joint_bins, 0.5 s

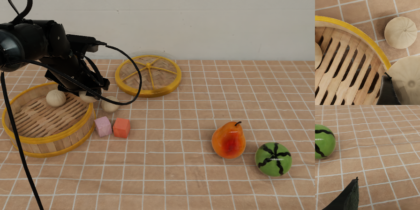R joints -1 2 2 -25 27 23, 169 -346 128, 89 -21 -40, -20 -98 6, 100. L joints -10 119 -101 -4 47 7, 517 189 117, 44 -12 -89, -27 -96 0, 43. Camera 18 29 525, 74 -1 -67, -1 -100 1

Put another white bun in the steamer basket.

128 128 128 128 128 128 255 146 133 139 132 112 118 99
